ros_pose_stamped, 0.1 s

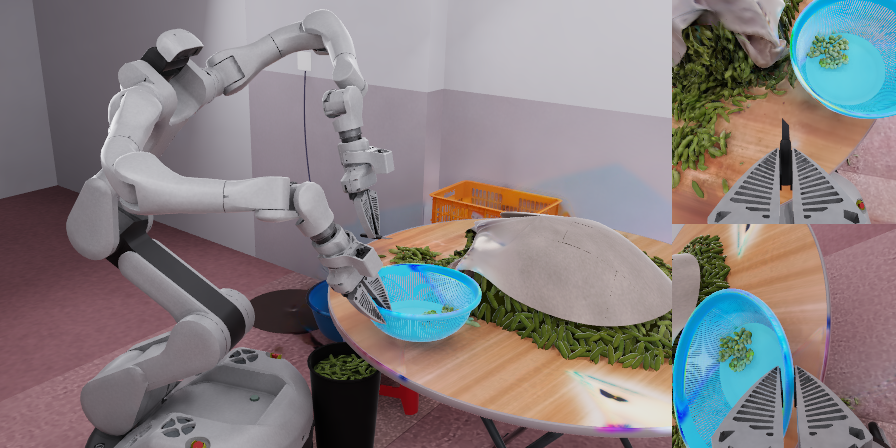R 637 -246 102, 41 35 -84, -32 -81 -49, 16. L 515 60 170, 26 -5 -97, -20 -98 -1, 13. Camera 1030 -1601 825, -33 88 -34, 94 35 0
right_pose: {position: {x: 0.6366, y: -0.2462, z: 0.1024}, orientation: {x: -0.936, y: 0.210, z: -0.170, w: 0.224}}
right_gripper: {position: 0.0164}
left_pose: {position: {x: 0.5154, y: 0.0602, z: 0.1702}, orientation: {x: 0.986, y: -0.099, z: 0.131, w: 0.010}}
left_gripper: {position: 0.0130}

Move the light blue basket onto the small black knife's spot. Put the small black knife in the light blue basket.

right_pose: {position: {x: 0.6251, y: -0.2417, z: 0.1042}, orientation: {x: -0.936, y: 0.210, z: -0.170, w: 0.226}}
right_gripper: {position: 0.0000}
left_pose: {position: {x: 0.5136, y: 0.0573, z: 0.1706}, orientation: {x: 0.986, y: -0.099, z: 0.130, w: 0.013}}
left_gripper: {position: 0.0055}
